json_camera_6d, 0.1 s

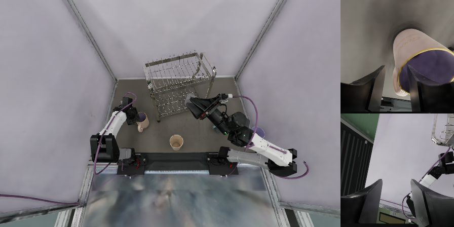R 92 -50 573, -66 -74 14, -15 30 94, 54. L -251 59 977, 0 16 99, 92 -40 6, 41. Camera 965, -3 -49 -87
{"right": {"position": [0.092, -0.050, 0.573], "rotation": [0.736, -0.602, 0.309, -0.147, 0.303, 0.941], "gripper": 0.054}, "left": {"position": [-0.251, 0.059, 0.977], "rotation": [-0.400, -0.905, 0.145, 0.916, -0.395, 0.064], "gripper": 0.041}}

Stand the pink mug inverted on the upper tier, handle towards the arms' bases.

{"right": {"position": [0.092, -0.050, 0.573], "rotation": [0.736, -0.602, 0.309, -0.147, 0.303, 0.941], "gripper": 0.055}, "left": {"position": [-0.250, 0.058, 0.978], "rotation": [-0.410, -0.902, 0.138, 0.912, -0.405, 0.062], "gripper": 0.000}}
